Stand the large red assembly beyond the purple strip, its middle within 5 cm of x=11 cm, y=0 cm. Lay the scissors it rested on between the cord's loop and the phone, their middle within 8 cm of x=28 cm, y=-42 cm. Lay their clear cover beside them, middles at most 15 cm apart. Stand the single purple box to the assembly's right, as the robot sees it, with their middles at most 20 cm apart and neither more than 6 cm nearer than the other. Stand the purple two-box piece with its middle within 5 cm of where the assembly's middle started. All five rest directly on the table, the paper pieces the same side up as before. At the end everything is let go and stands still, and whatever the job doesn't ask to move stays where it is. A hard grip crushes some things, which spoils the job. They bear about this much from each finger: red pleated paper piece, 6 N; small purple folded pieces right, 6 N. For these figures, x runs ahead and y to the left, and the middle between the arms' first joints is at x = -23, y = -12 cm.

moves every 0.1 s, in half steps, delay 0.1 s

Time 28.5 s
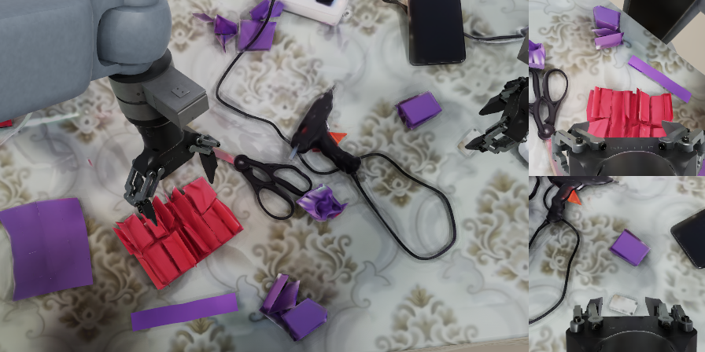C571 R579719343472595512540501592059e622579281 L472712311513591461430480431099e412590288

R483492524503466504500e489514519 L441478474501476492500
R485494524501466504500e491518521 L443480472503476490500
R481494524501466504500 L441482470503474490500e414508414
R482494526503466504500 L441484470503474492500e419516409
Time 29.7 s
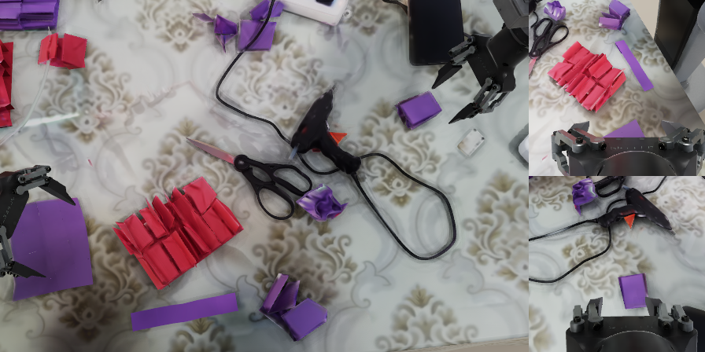C571 R568717353462591485465501594059e609589297 L435703295545588484474496404099e373598232

R494500513502488500500 L481494493502492498500
R495500509500490500500 L484494496502492498500
R493500507500488502500 L483494494502492498500
R493500509500490502500e501522504 L481496493502492498500
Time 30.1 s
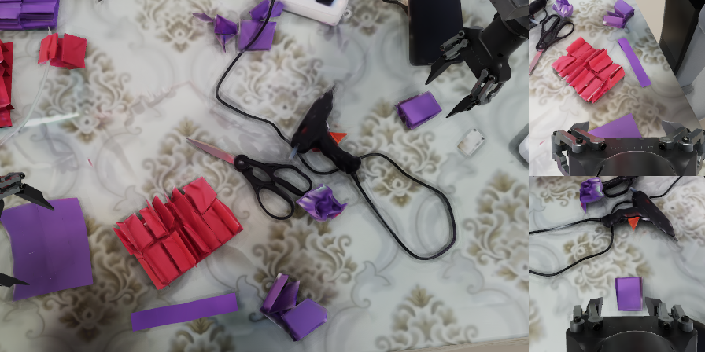C571 R566717355463591481456501590059e606591300 L430702294548587489481498402099e371604221

R497500508500492502500e508522501 L487496494502494498500
R495500509502494502500 L489498494500494498500
R499500508502494502500 L489498494
R495500505500494502500 L488496496502496498500
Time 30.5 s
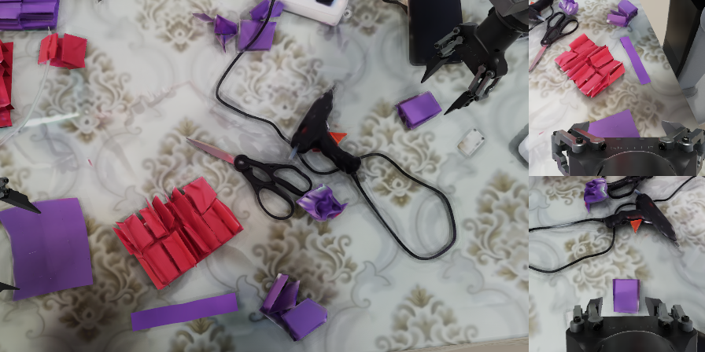C571 R565717356464591479450500587059e606594301 L427701292549587492485499401099e370608215

R495500505500494500500 L486496498502494498500
R495500507500494500500e506516501 L490496499
R497498506e510516497 L496498501
R499500504
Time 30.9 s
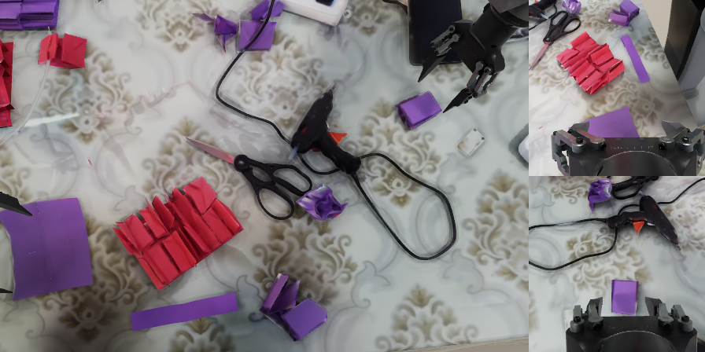C571 R565717356465591477446501584059e605596302 L425701292550586494487500401099e370611212

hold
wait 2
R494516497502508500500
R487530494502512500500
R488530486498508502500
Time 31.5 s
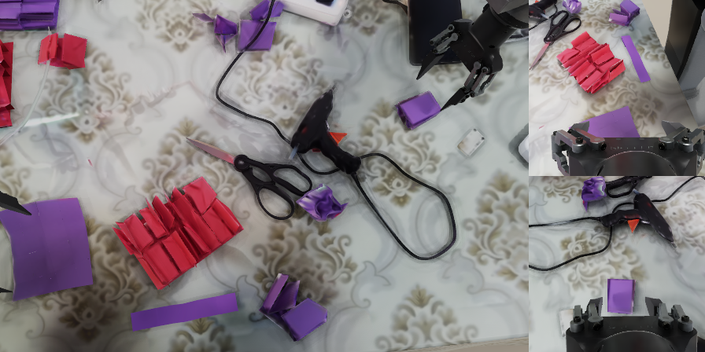C571 R564718357464591479450499586059e606597302 L425701292550586494488500401099e370611212

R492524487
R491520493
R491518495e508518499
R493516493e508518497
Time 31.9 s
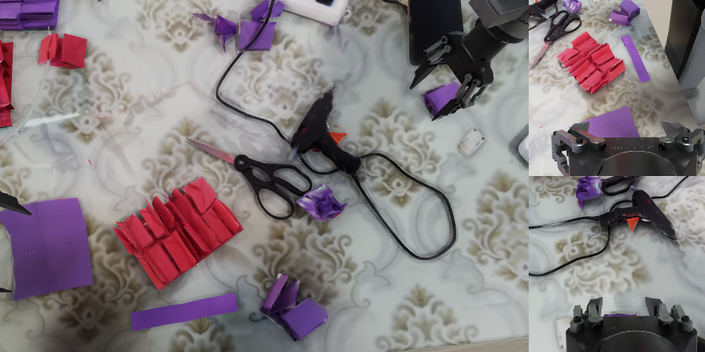C571 R562723355463591480452500588059e607599302 L425701292550586494488500401099e370611212

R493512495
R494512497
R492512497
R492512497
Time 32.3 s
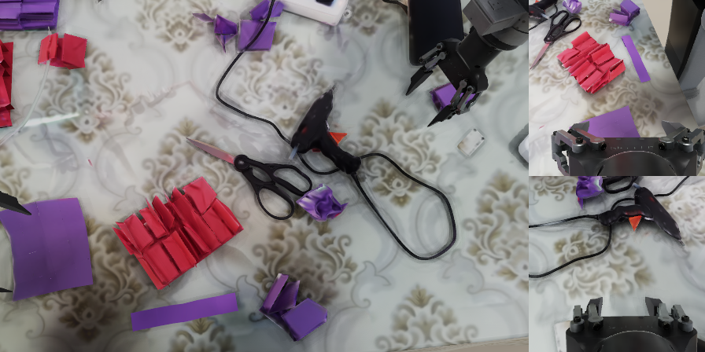C571 R561726354463590479452500588059e607602302 L425701292550586494488500401099e370611212

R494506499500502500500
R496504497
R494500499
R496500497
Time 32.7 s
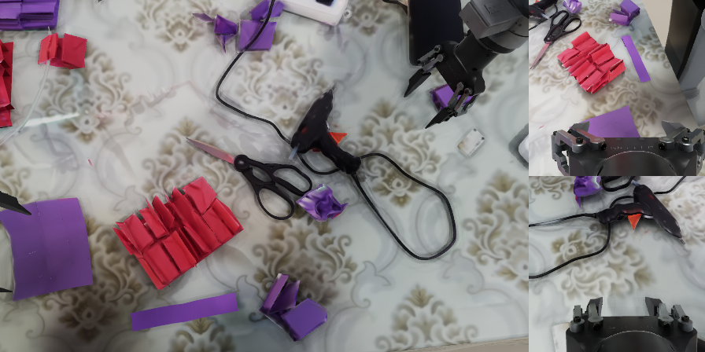C571 R561727354463591480453500588059e607602302 L425701292550586494488500401099e370611212

R496500499
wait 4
R508480503
R515460508
R538452521502498500500
R549460527502496500500
